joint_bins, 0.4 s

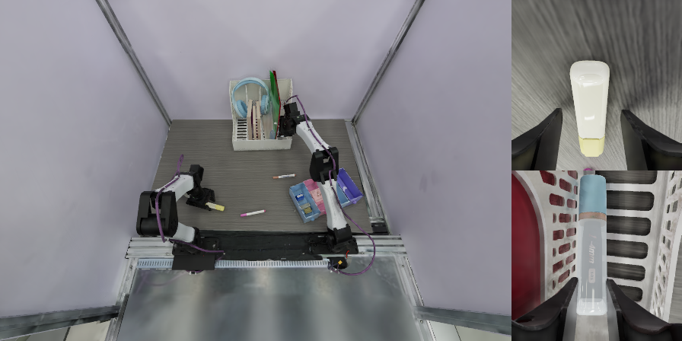R joints 17 148 139 -43 -2 18, 590 -111 77, 58 22 -78, 5 -97 -23, 22. L joints -2 84 40 -47 0 -77, 199 263 17, -2 0 -100, 96 -26 -2, 45. Camera -167 10 966, 50 2 -86, 0 -100 -3

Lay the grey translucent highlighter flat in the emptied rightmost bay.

128 129 130 126 128 128 107 128 128 128 128 128 128 1
